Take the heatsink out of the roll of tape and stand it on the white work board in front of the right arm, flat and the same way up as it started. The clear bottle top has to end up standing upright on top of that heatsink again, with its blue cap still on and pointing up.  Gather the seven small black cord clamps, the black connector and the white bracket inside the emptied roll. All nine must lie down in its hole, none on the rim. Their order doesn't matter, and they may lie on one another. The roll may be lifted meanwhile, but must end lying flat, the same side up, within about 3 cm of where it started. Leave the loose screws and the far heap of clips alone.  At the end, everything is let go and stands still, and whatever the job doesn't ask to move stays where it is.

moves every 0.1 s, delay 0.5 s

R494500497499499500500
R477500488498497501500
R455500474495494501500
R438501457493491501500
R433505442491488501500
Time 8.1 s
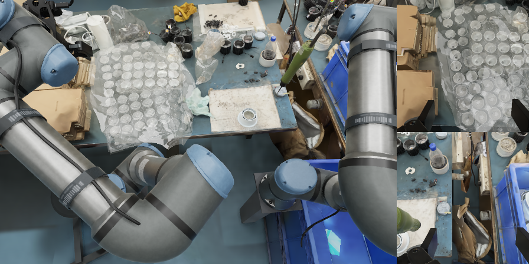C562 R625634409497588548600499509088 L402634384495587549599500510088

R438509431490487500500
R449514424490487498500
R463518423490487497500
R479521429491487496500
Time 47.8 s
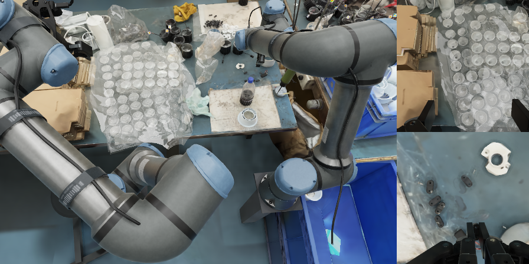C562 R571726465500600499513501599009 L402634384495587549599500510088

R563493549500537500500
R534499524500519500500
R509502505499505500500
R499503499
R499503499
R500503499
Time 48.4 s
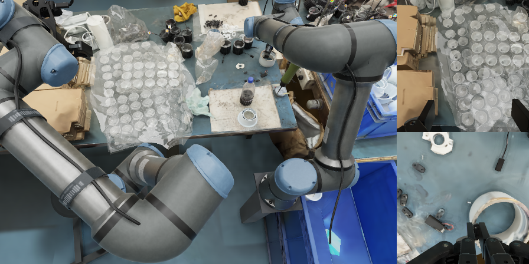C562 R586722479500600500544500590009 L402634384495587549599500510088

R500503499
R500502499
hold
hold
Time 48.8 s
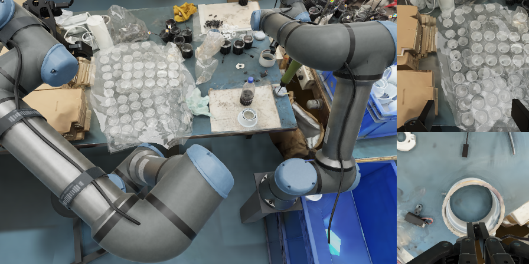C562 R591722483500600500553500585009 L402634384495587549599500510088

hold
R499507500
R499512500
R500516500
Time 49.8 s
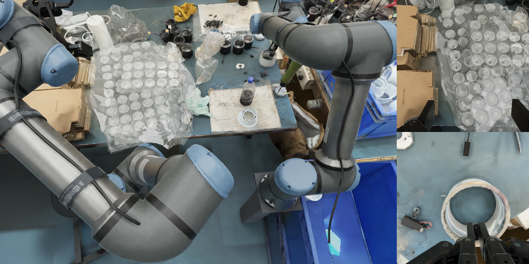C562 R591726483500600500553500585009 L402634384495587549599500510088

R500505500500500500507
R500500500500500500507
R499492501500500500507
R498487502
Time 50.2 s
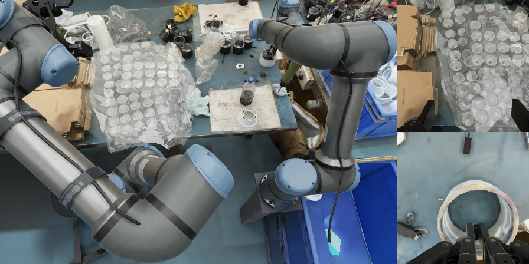C562 R591732483500600500553500585009 L402634384495587549599500510088

R497481503
R497481503
R497480503
R497481503
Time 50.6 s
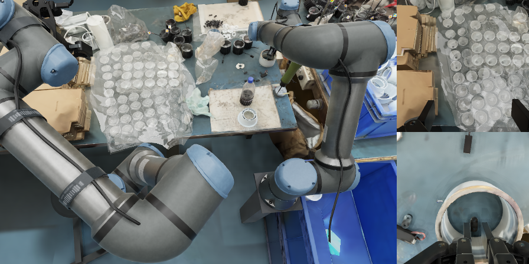C562 R591734482500600499553501585015 L402634384495587549599500510088

R498485503
R499491502
R500495501
R500496501
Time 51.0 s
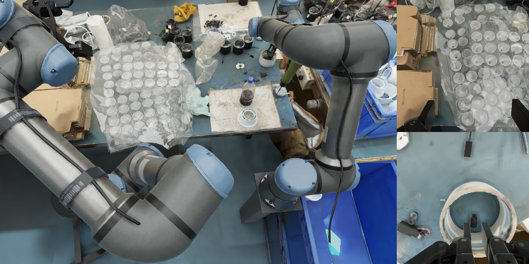C562 R590729483500600499553501585015 L402634384495587549599500510088

R500497501
R500497501
R500497501
R500498501
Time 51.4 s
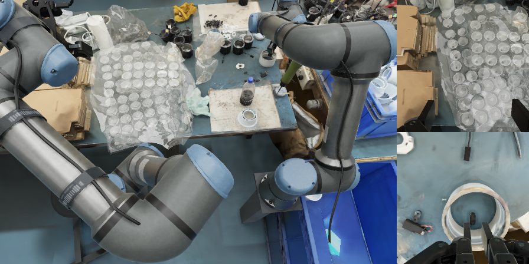C562 R589725484500600499553501585015 L402634384495587549599500510088

hold
hold
hold
R498499498501502500500
R492499492501507500500
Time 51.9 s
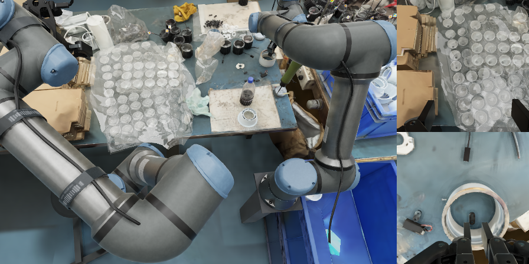C562 R589725484500600499553501585015 L402634384495587549599500510088

R485499483500514500500
R480500475499520500500
R478500470500524500500
R478501469500525500500
R480501470500523500500
R484501475500519500500
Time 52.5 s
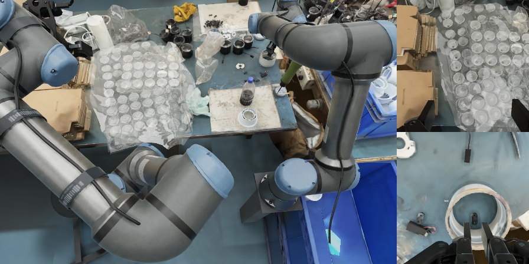C562 R588724482499600500558500582015 L402634384495587549599500510088

R490501483500512500500
R496501493500505499500
R499501498
hold
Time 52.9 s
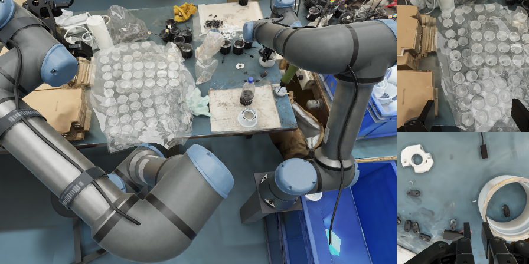C562 R579724470500600500581500558015 L402634384495587549599500510088

hold
hold
hold
hold
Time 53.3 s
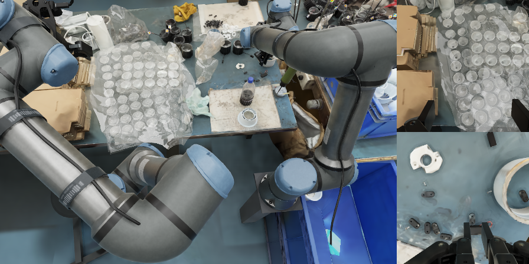C562 R577724466500600500587500549015 L402634384495587549599500510088

R500506499500501500506
R500512499500502500506
R500517500500502500505
R500518500
R501518500499501500493
R501517500499500500493
R501518500500500500493
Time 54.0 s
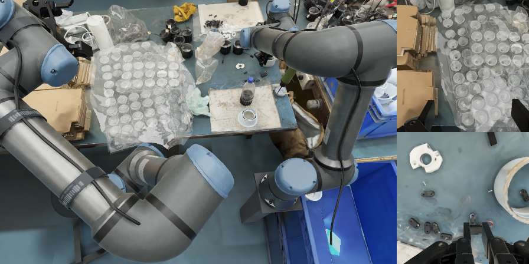C562 R577725466500600500587500549019 L402634384495587549599500510088

R500517500
R500518499
R500518500
R500513500
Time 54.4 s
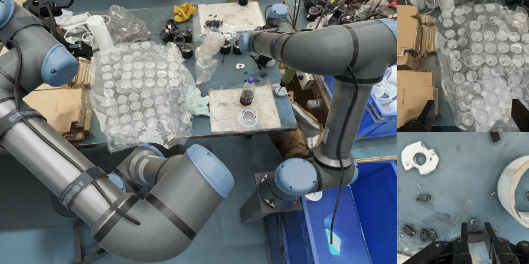C562 R577731466500600500588500547018 L402634384495587549599500510088

R501507500
R501502499
R501502500500500500494
R500502500500500500494
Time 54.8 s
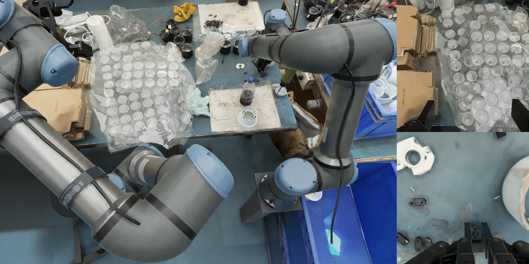C562 R577737466500600501588500547014 L402634384495587549599500510088

R500501500500500500495
hold
hold
hold
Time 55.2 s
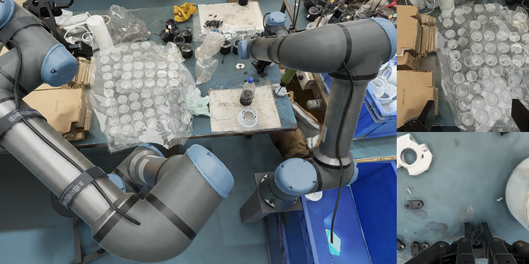C562 R577739466500600500588500547014 L402634384495587549599500510088

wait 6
R500495500
R500489500
R500483500
R500480502
R500483502
R500483502
R500482501
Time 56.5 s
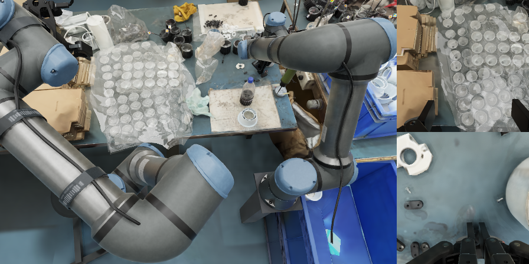C562 R577739465500600500588500547009 L402634384495587549599500510088

R500480501
R500480501
R500482502
R500488502
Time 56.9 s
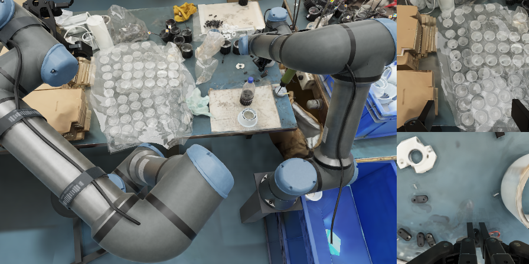C562 R577734465500600500588500547009 L402634384495587549599500510088

R500494501
R500497501
R500497501
R500497501
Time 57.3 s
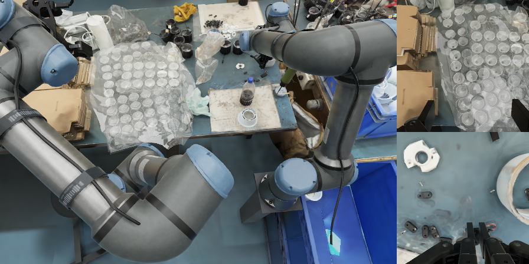C562 R577728465500600500588500547009 L402634384495587549599500510088

R500497501
R500498501
hold
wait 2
R501499502500503500500
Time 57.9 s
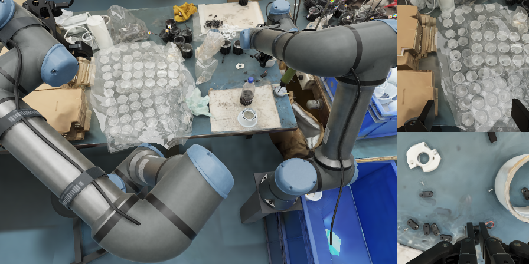C562 R577726465500600500588500547009 L402634384495587549599500510088

R503498507500509500500
R507497514500519500500
R512498519499527500500
R515498523499533500500
R516497524499534500500
R516497524500534500500
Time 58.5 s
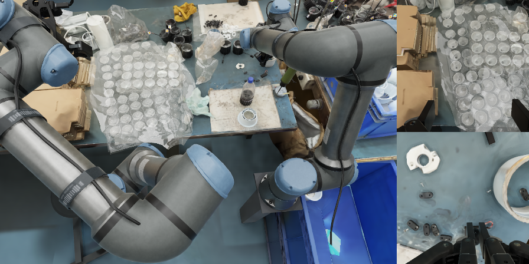C562 R577725467500600501590499544009 L402634384495587549599500510088

R516498520500531500500
R513500516499526500500
R508501510499516500500
R503502504499507500500
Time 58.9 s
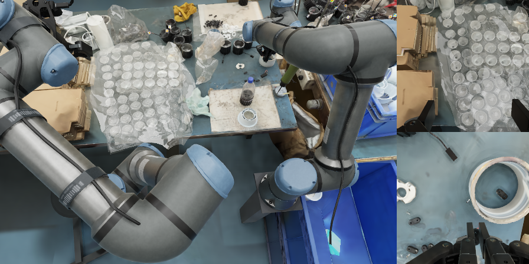C562 R582723474500600500599500513009 L402634384495587549599500510088

R501503500
R500503499
R500503499
R500502499
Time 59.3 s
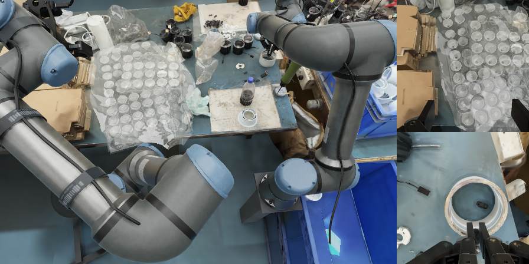C562 R587722482500600500596500473009 L402634384495587549599500510088

R500502499
R500502499
hold
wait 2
R500506500
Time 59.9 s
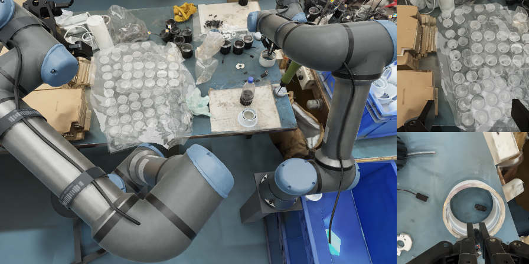C562 R587722482500600500596500472009 L402634384495587549599500510088

R500512500
R500517500
R500517500
R500517500
R500516500
R500516500
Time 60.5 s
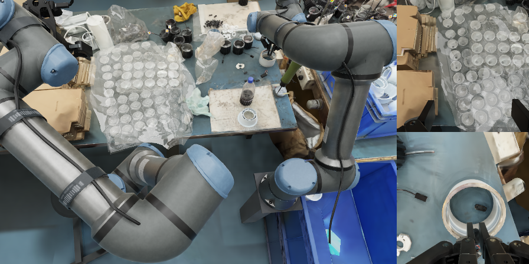C562 R587723482500600500596500472009 L402634384495587549599500510088

R501516500
R501511500
R500504500500500500514
R500498500500500500514
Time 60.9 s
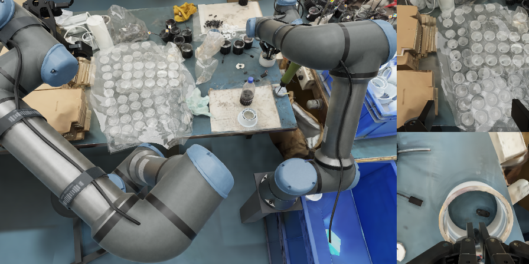C562 R587729482500600500596500472009 L402634384495587549599500510088

R500492501500500500514
R500486501
R500481503
R500481503
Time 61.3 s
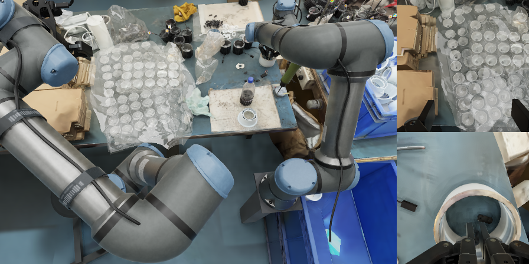C562 R587734482500600500596500472009 L402634384495587549599500510088

R500483503
R501483502
R501483502
R501481503
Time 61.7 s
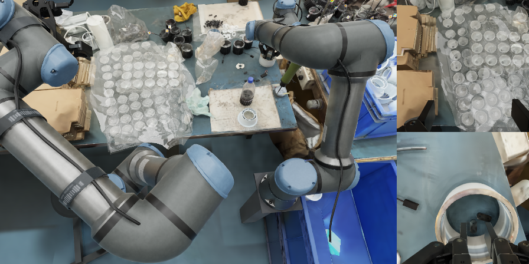C562 R587732482500600499596499472023 L402634384495587549599500510088

R500481503
R500483502
R500489501
R500494501
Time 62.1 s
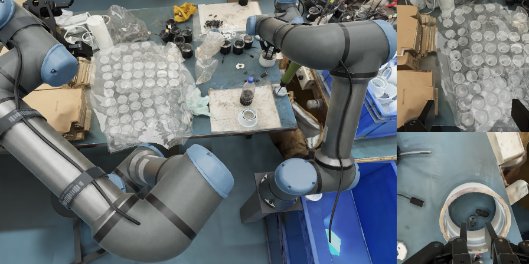C562 R588726482500600499596499472023 L402634384495587549599500510088

R500497501
R500497501
R500498500
R500498500
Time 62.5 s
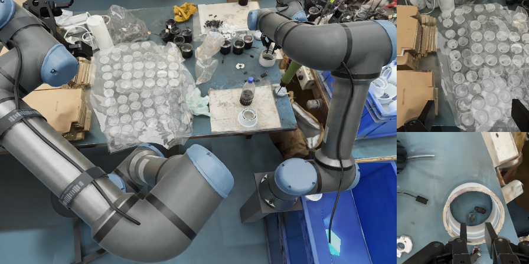C562 R588721483500600499596499472023 L402634384495587549599500510088

hold
hold
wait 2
R500500499500501500500
R498502495500506500500
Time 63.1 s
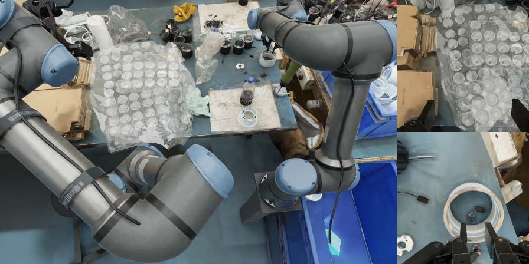C562 R588720483500600500596499472023 L402634384495587549599500510088

R495504489500512500500
R491507483500518500500
R489508478500521500500
R489510474500524500500
R489510472500526500500
R489510471500527500500
R490510471500527500500
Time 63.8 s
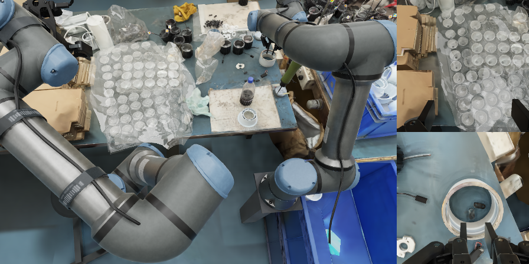C562 R587721481500600500593500463023 L402634384495587549599500510088

R491509473500524500500
R493508477500521500500
R494506482501516500500
R496504488500510500500
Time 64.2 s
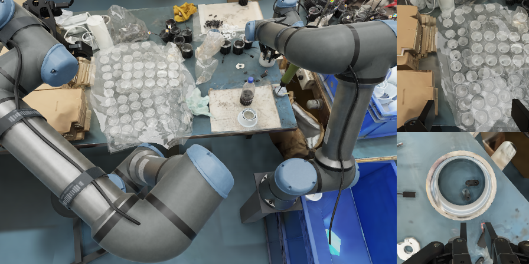C562 R583725471500600500577499436023 L402634384495587549599500510088

R498502495500504500500
hold
hold
hold
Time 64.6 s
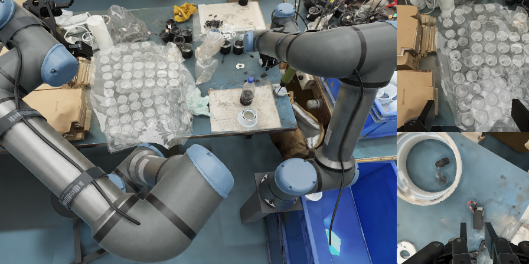C562 R581728461500600500554500416023 L402634384495587549599500510088

hold
R500506500
R500512500
R500517499
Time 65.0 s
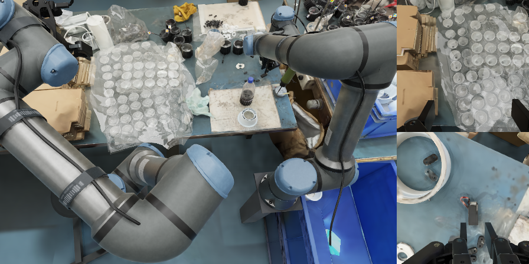C562 R580729459500600500549500413023 L402634384495587549599500510088

R500518499
R500515499
R500515500
R500516499
R500513499
R500507499500500500488
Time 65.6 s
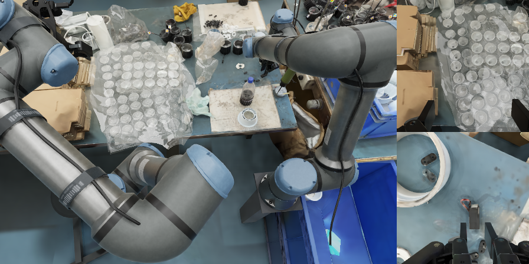C562 R580732459500600500549500413023 L402634384495587549599500510088

R500502500500500500488
R500501499500500500488
R500501499
hold
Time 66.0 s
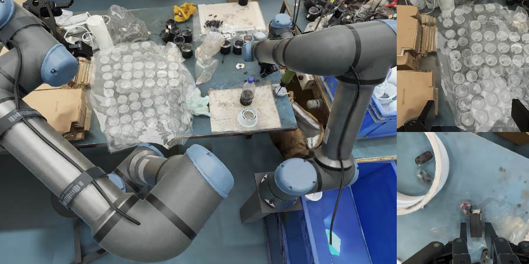C562 R580738459500600500549500413023 L402634384495587549599500510088

hold
hold
hold
hold
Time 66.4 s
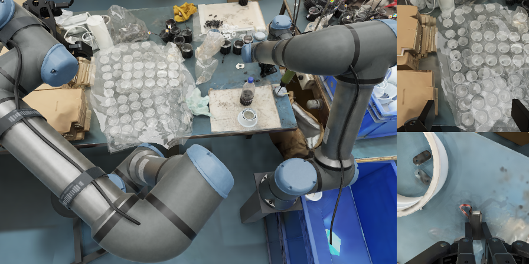C562 R580738459500600500549500413013 L402634384495587549599500510088

hold
R500495500
R500489500
R500483500
R499481501
R499484501
R499484502
R500483502
R500481502
R500481502
R500483502
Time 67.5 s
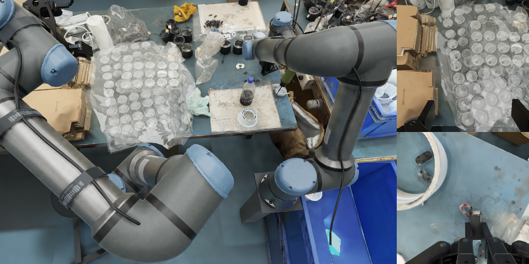C562 R580734458500600499549499413013 L402634384495587549599500510088

R500489502
R500495501
R500498501
R500498501
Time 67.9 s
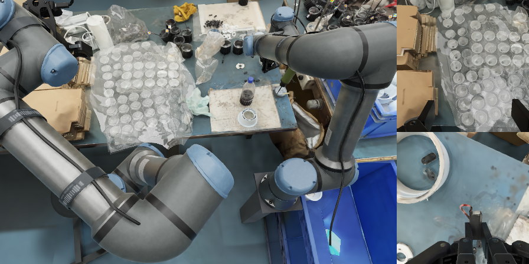C562 R580728459500600499549499413013 L402634384495587549599500510088

R500498501
R500498501
R500498501
hold
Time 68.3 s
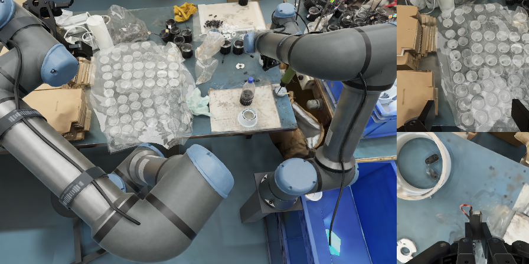C562 R580725459500600500549500413013 L402634384495587549599500510088

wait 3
R502499508
R507498526
R513499546499499500500
R518501556
R519502553
R515503537500499500500
R508503517
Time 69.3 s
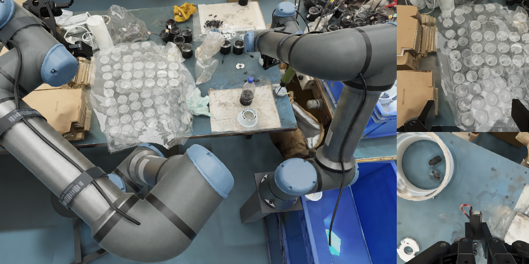C562 R580724461500600500549500413013 L402634384495587549599500510088

R502503503
R500502499
R500502499
R500502499
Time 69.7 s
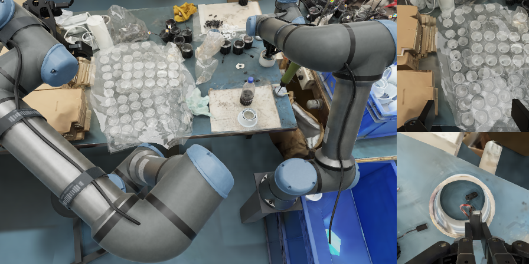C562 R586723480500600500550500413013 L402634384495587549599500510088

R500502499
hold
hold
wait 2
R500506500
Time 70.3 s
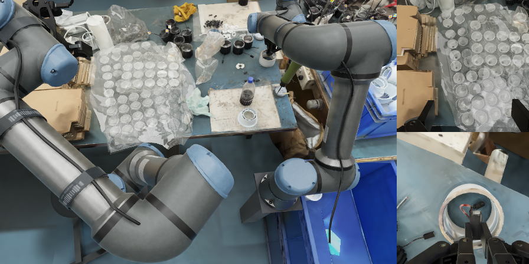C562 R587724483500600500551500414013 L402634384495587549599500510088

R500512500
R500516500
R500516500
R500516500
R500516500
R500514500
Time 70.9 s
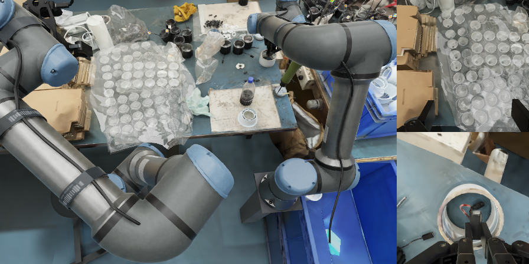C562 R587725482500600500551500414013 L402634384495587549599500510088

R500507500500500500509
R500501500500500500509
R500492501500500500509
R500486501
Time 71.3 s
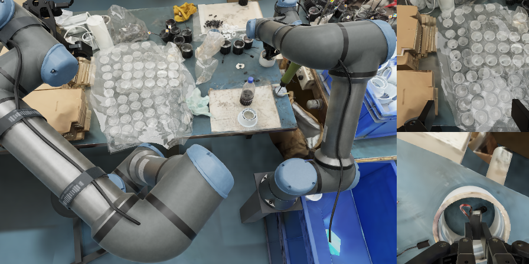C562 R587731482500600500551500414013 L402634384495587549599500510088

R500481502
R501481502
R501483503
R501483503
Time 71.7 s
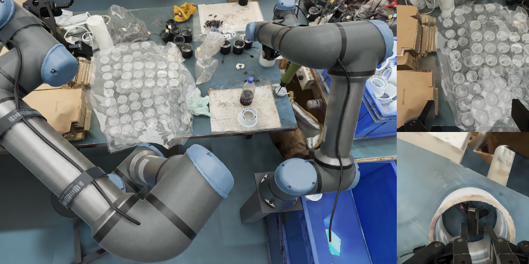C562 R587734482500600500551500414022 L402634384495587549599500510088

R501482502
R501480502
R501480502
R501483502
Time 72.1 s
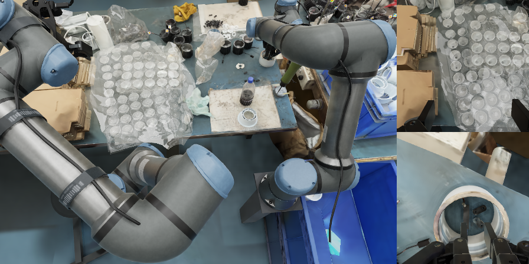C562 R587729482500600499550499414022 L402634384495587549599500510088

R501489502
R500494501
R500497501
R500498500
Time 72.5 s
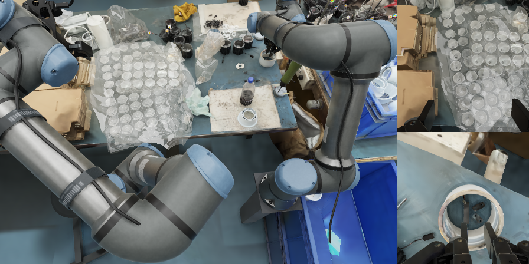C562 R588724483500600499550499414022 L402634384495587549599500510088

R500498500
R500498501
R500498501
hold
